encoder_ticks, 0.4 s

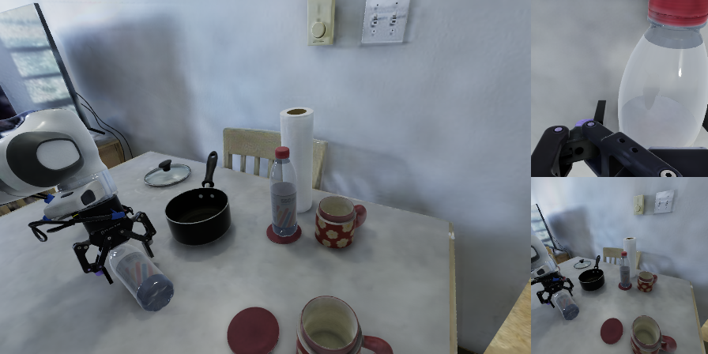R joints 30 25 -21 -136 -17 151 127, 470 28 23, -6 -31 -95, 98 -20 1, 85. Camera 283 -453 452, 74 47 -48, 50 -86 -7
2395,2327,1814,499,1851,3770,3497,85

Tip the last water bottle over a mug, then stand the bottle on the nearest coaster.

2392,2324,1818,501,1851,3761,3495,26
